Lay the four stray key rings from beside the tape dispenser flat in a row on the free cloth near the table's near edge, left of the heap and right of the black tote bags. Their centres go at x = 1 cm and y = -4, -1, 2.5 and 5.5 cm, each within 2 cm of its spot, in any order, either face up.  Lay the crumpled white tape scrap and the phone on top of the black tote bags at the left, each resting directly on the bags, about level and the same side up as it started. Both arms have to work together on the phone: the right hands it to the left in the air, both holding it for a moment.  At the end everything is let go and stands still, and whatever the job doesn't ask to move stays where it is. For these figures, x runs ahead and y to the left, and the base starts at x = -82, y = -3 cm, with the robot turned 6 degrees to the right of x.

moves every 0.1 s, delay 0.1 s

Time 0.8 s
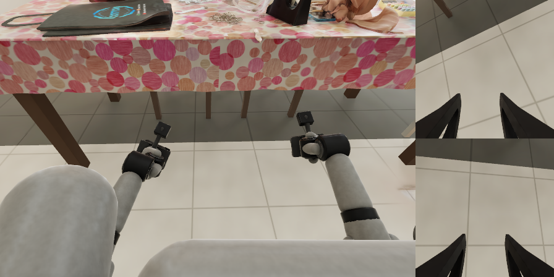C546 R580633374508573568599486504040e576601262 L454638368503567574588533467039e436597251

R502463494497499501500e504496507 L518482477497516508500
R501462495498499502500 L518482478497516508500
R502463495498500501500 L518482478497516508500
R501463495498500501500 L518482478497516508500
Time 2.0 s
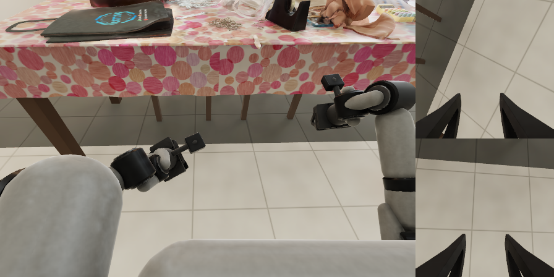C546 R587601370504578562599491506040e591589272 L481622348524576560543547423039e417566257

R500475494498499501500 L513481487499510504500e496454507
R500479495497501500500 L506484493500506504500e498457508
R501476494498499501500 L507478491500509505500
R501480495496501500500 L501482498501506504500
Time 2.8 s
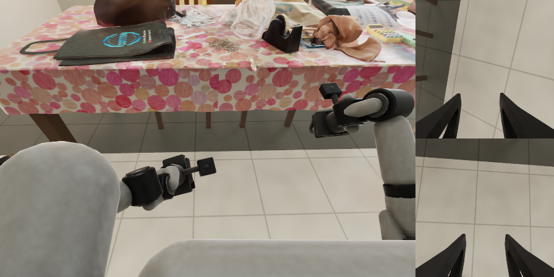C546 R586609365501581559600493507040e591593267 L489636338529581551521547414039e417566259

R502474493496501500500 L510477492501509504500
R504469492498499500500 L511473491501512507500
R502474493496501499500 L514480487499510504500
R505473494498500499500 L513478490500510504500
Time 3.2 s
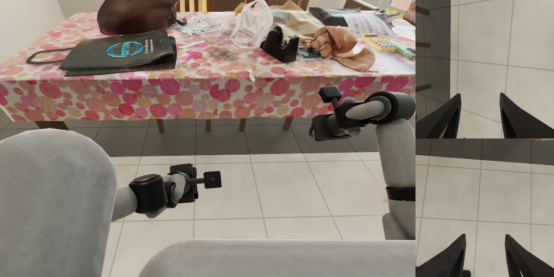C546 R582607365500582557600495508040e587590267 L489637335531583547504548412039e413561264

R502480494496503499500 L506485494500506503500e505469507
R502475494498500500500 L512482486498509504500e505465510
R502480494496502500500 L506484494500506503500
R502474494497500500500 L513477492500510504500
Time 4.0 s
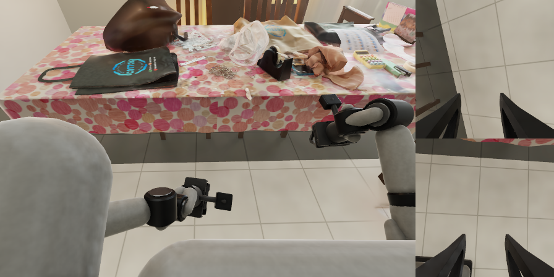C546 R584614365500585553600496507040e589593268 L498648331533587537482544412039e418565272

R502479495497501500500 L507486492500507504500
R501474493496501500500 L512482486498509504500
R504469492498499501500 L516476484499513506500
R502475493496501499500 L513481486499510504500
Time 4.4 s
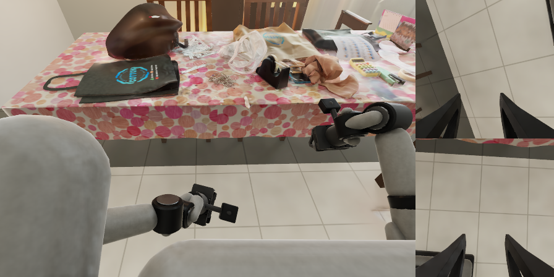C545 R585617359497586551600499506040e589593263 L502653323531590531466541416039e420567272

R506472494498500499500 L513479490499510504500
R502479494496502499500 L505486495500506504500
R502475494498500500500 L512481487499510504500
R502480495496502499500 L509486490500507503500
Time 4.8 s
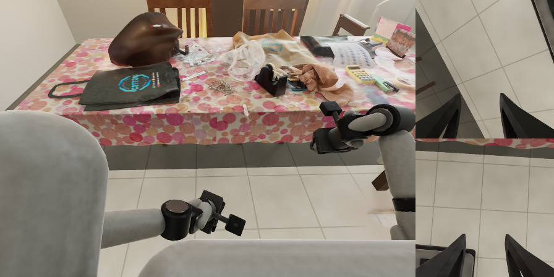C546 R586619362498587549600498507040e591594267 L506660324530591528456539419039e425570276

R501475494497500500500 L513481485499510504500
R502480494497502499500 L508485493500507504500
R501474493496501499500 L513481486498510504500
R503469493498499501500 L515477483499513506500
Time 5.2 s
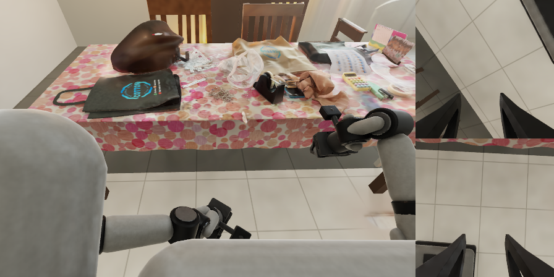C546 R589622360497588547600499507040e594594265 L513665319528593523446535424039e431572277

R501475494496501500500 L513481486499510504500
R505476494497501499500 L514479490499510504500
R503482495496502499500 L505486495500507504500
R501481494496502499500 L511480488499510504500
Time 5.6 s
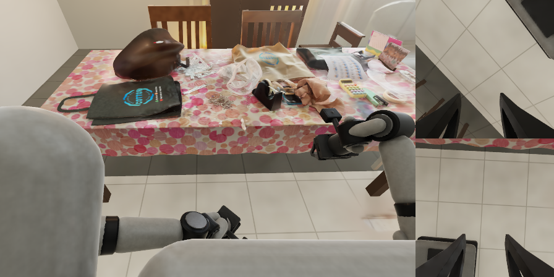C546 R588624356495589545600501509040e595594262 L518669310525595518435530431039e436575275

R501478494497501499500 L516476482499513506500
R501483496 L522472477498516506500
R502491498 L523469482499516506500
R501498498 L519472485500516507500
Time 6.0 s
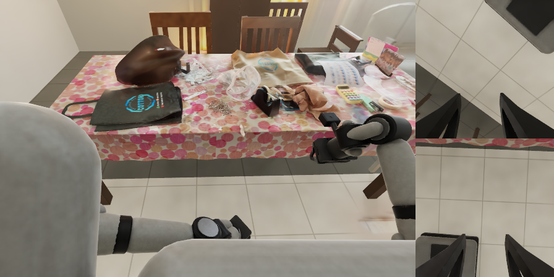C545 R586627357496590544600501507040e591596264 L522668304518598510418521446039e437576284

R501499498 L520475482499517507500
R501500498 L521475482499517506500
R501500498 L521474483500516506500
L519476483500516506500
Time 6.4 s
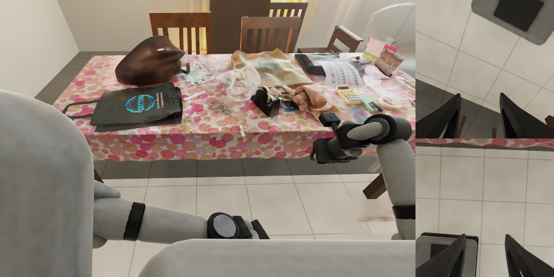C545 R589632352496590543600501507040e594600259 L531664293511599504408512463039e444577284

L518478484499515505500
L512484490500510504500
L510488490500508504500
L508490488499508504500
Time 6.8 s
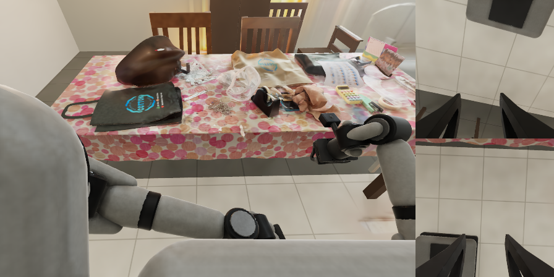C545 R589632352497590543600500507040e594600259 L537658288506600502403506478039e449575289

L508490490499507503500
L505492493499505502500
L503494492499504502500
L503495492499504502500
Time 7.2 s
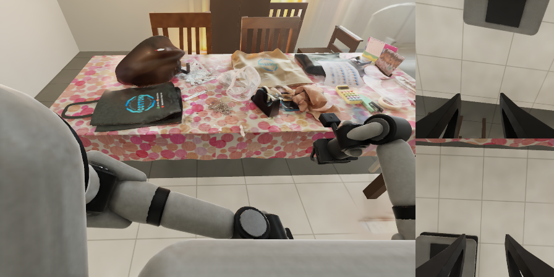C545 R589632352497590543600500507040e594600259 L540654285503600501401503485039e452575291

L504494492499504502500
L503494493499504502500
L503494493499504501500
L502496493499504501500
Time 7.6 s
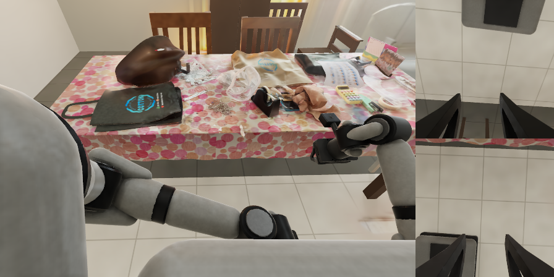C545 R589632352497590543600500507040e594600259 L542652284502600501401502490039e454574292

L500498495
L499499496
L498500497
L498500497
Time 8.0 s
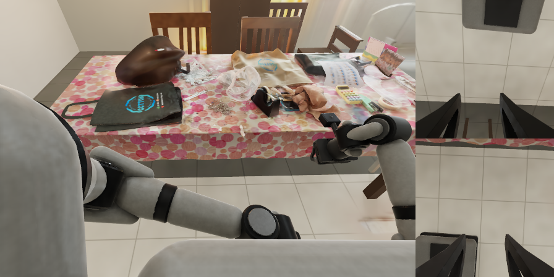C545 R589632352497590543600500507040e594600259 L542652283501600500400501491039e454574292

L498500497
L499499498
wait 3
B505500500
B510500500
B515500500
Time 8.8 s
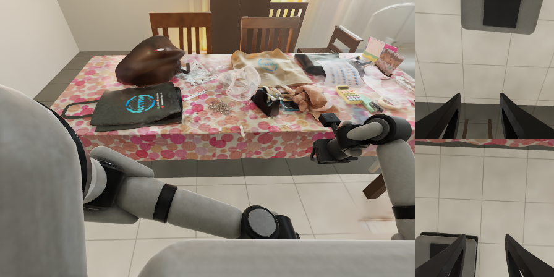C545 R589632352497590543600500507040e594600260 L542652283501600500400501492039e454574293

B518499500
B519499500
B519499500
B519499500
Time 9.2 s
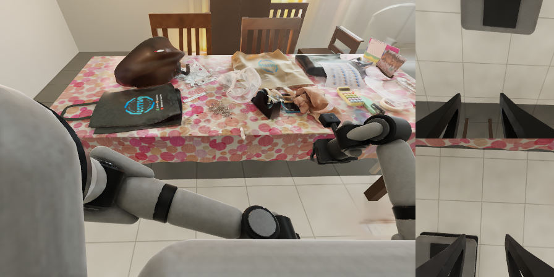C546 R586627356497590543600500506040e590595263 L538647287501600500400501492039e451568297

B519499501
B519499501
B519499501
B519499500
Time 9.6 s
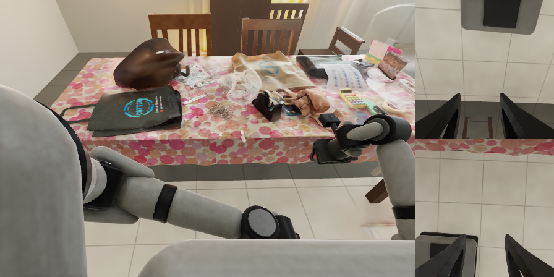C546 R590625356496590543600500508040e596593263 L544645287501600500400501491039e456567296

B519499500
B519499501
B519498501
B519498500
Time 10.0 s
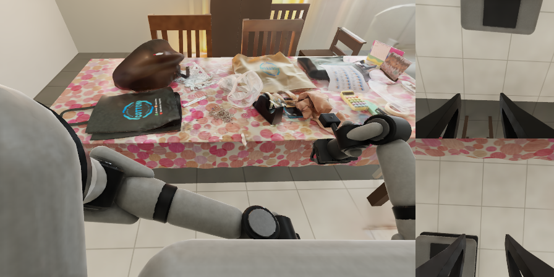C545 R586628354496590543600500507040e592596261 L539648285501600500400501491039e452570294

B519498500
B519499501
B519499501
B519499501
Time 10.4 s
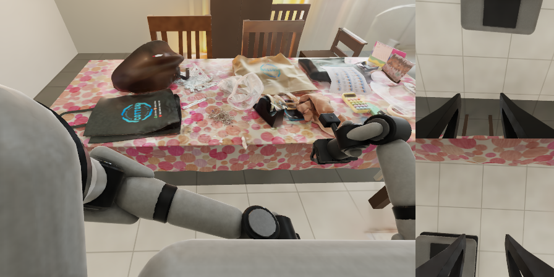C546 R587629354497590543600500507040e591597261 L539649285501600500400501492039e452571295

B519499501
B519499500
B519499500
B519498501
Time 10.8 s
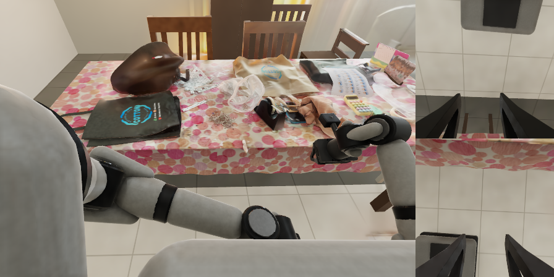C546 R589629354497590543600500507040e594597261 L542649285501600500400501492039e455571295

B518498501
B518498501
B518499500
B519499500
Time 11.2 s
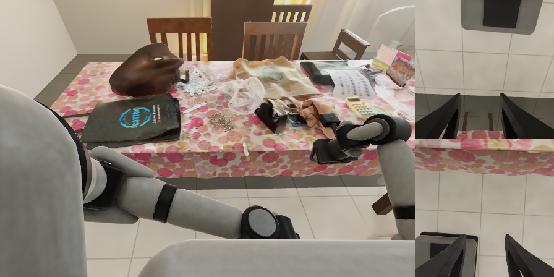C546 R586631354497590543600500507040e591599261 L539651285501600500400501492039e451573295

B519499501
B519499501
B519499500
B519499500
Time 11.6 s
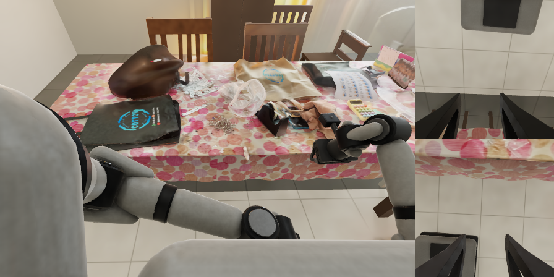C545 R589630353497590543600500506040e593598260 L541649284501600500400501492039e454571294

B519498500
B519498501
B519498501
B519499501
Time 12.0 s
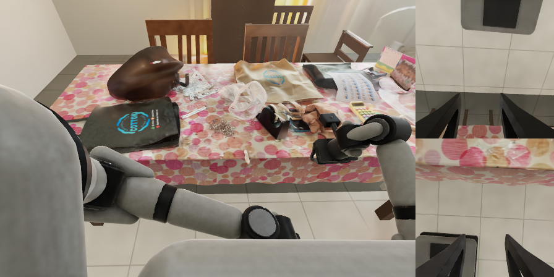C545 R590631355497590543600500506040e595599261 L543650286501600500400501492039e455572296

B519499501
B519499500
B519499500
B519499500
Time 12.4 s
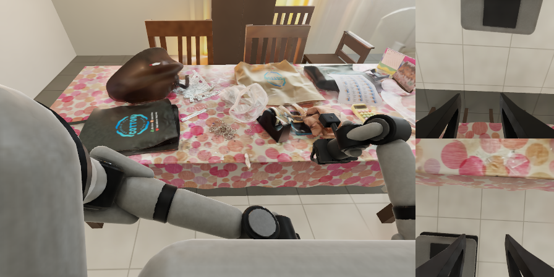C546 R588627354497590543600500506040e592595260 L540647285501600500400501493039e453569295

B519499501
B519499501
B519498501
B519498500
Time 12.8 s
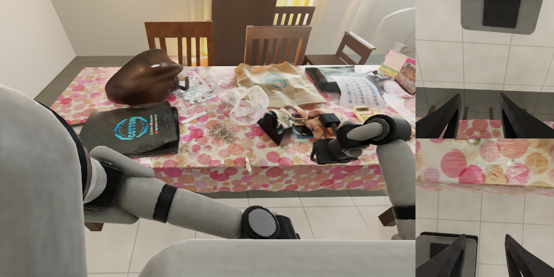C545 R589628356497590543600500506040e593596263 L541648287501600500400501492039e454570297

B518498500
B518499501
B518499501
B519499500
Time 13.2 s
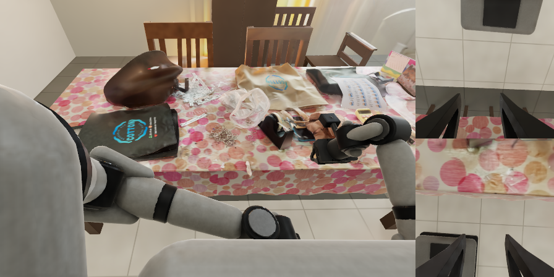C546 R588630354497590543600500506040e592598260 L540650285501600500400501493039e453572296

B519499500
B519499501
B519499501
B519499501
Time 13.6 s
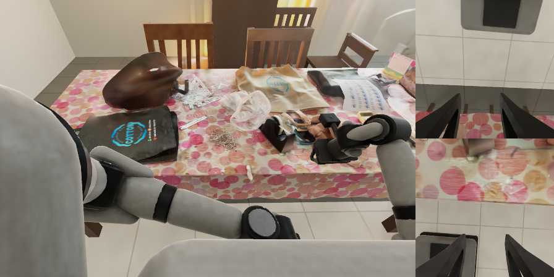C545 R592632357497590543600500507040e597600264 L545652287501600500400501492039e457573297

B519499500
B519498500
B519498501
B519498501
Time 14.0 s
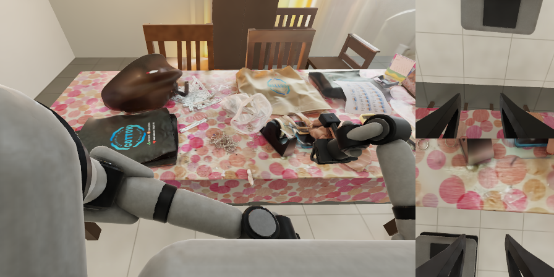C544 R584628359497590543600500507040e589596266 L537648290501600500400501492039e449570300

B519499500
B519499500
B519499501
B519499501
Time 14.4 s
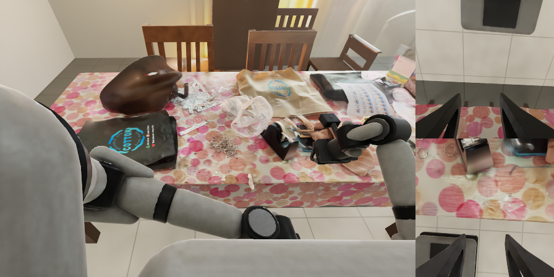C546 R590629356497590543600500507040e595597263 L543649287501600500400501492039e456571296

B519499500
B519499500
B519499501
B519499501
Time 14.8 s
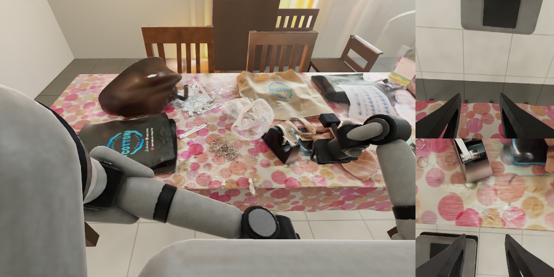C546 R588629354497590543600500507040e593597261 L541649285501600500400501492039e454571295

B519499501
B519499500
B519499500
B518499501
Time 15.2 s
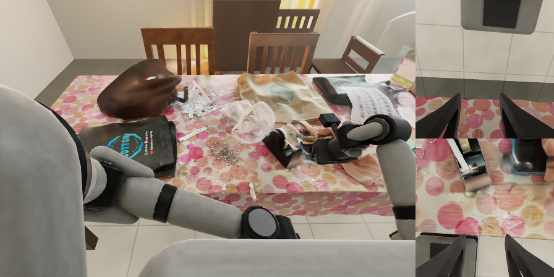C545 R586628357497590543600500507040e591596263 L539647287501600500400501491039e452569297

B518498501
B518498501
B519498500
B519499500
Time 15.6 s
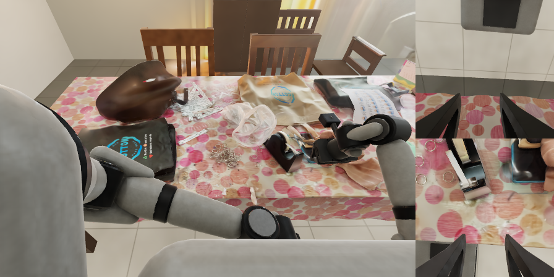C545 R587628358497590543600500507040e592596265 L540648289501600500400501492039e453570299

B519499501
B519499500
B519499501
B519499501
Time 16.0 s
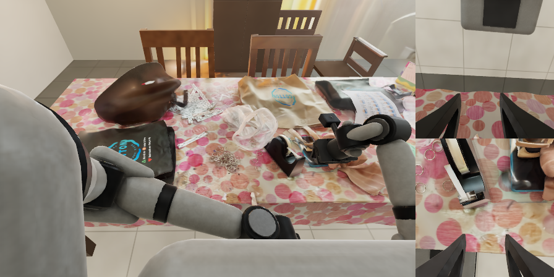C545 R588628362497590543600500507040e593596269 L541648293501600500400501492039e453570302

B519499500
B519499500
B519499501
B519499501
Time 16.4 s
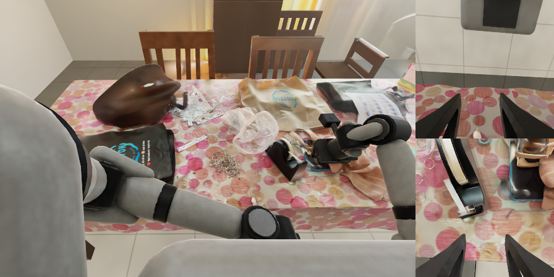C546 R588628355497590543600500507040e593596262 L541648286501600500400501492039e454570295

B519499501
B519499501
B519499500
B519499500
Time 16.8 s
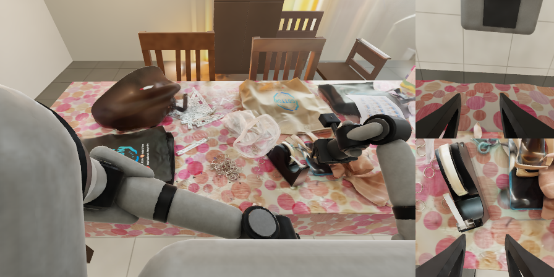C546 R591630357497590543600500507040e596599264 L544650288501600500400501492039e457572297

B519499500
B519499501
B519499501
B519499500
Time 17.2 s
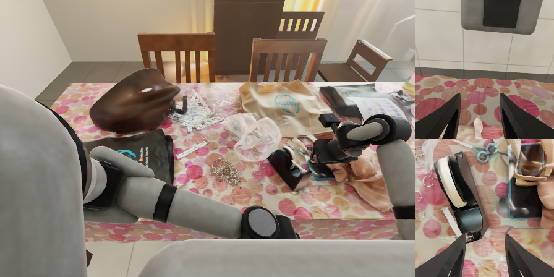C545 R592626360497590543600500507040e597594267 L545646290501600500400501491039e458568300

B519499501
B518499501
B518499500
B518499500
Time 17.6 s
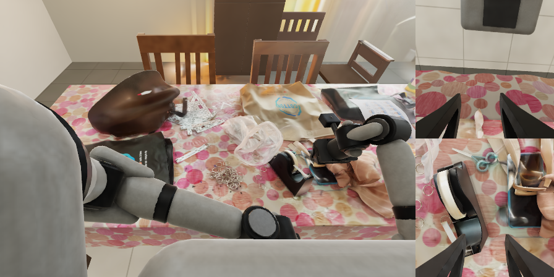C545 R591629353497590543600500506040e596597260 L544648284501600500400501493039e456570295

B519499501
B519499501
B519499501
B519499500
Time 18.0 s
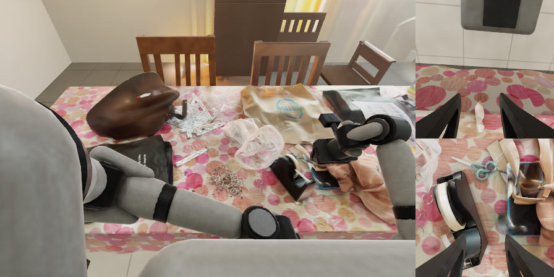C546 R589628358497590543600500507040e594596265 L542647289501600500400501492039e455569298

B519499500
B519499500
B519499501
B519499501
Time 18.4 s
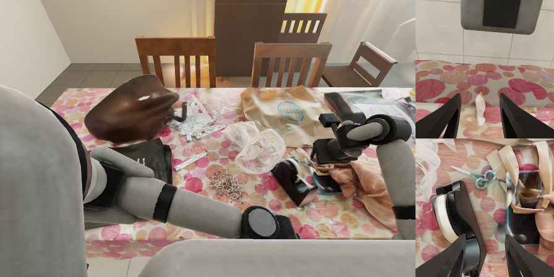C546 R587629354497590543600500506040e590597260 L539649285501600500400501493039e452571296

B519499501
B519499501
B519499500
B519499500
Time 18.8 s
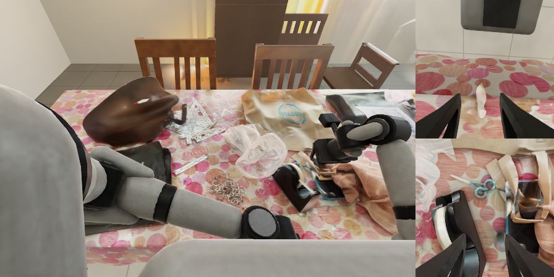C546 R585627350497590543600500506040e589595256 L537647281501600500400501492039e450568291

B519499500
B519499501
B519499501
B519499501
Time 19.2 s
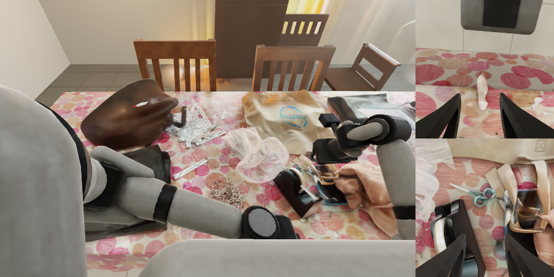C546 R589629356496590543600500508040e595597263 L542649287501600500400501491039e455571296

B514499500
B509499500
hold
hold
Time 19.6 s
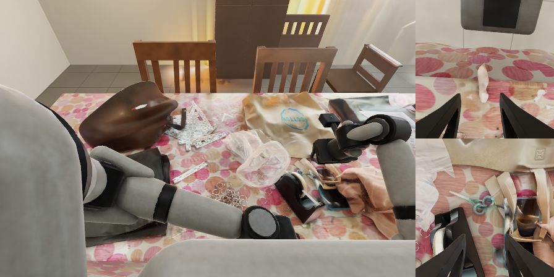C546 R587629353497590543600500507040e592597259 L540649284501600500400501492039e453571294

hold
hold
L499508500506501501500
L498516501511502501500
L498523501513504501494
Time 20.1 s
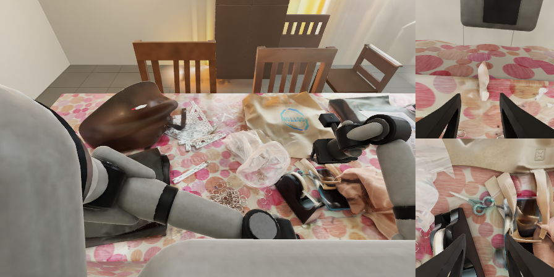C546 R587629353497590543600500507040e592597259 L539652284499600507400500494039e454572294

L500522502512503501494
L502518502510502500500
L503514501505502499500
L503511502
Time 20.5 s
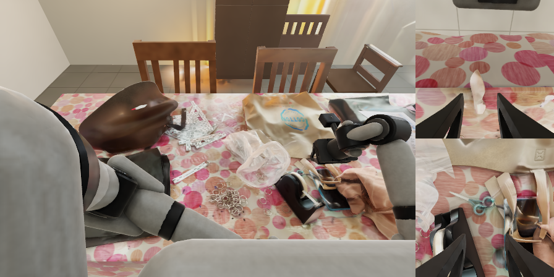C546 R587629353497590543600500507040e592597259 L538661285498598520400498497034e457575292

L503509502
L504507501
L503505501
L502505501
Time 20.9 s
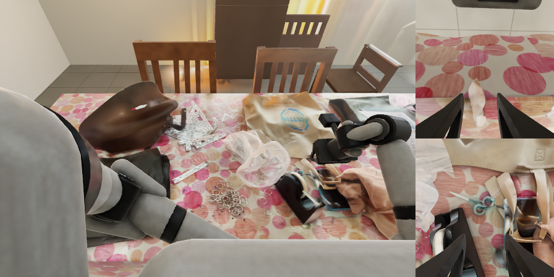C546 R587629353497590543600500507040e592597259 L538664285498598520400498497034e458576292

L503505501
L503505502
L504504502
L504501502
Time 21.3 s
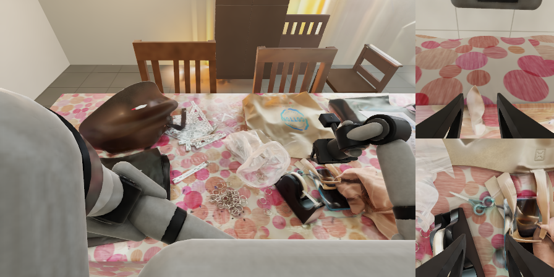C546 R587629353497590543600500507040e592597259 L538666285497598520400498497034e459577291

L504499502
L504498502
L504498501
L503499501
L503499501
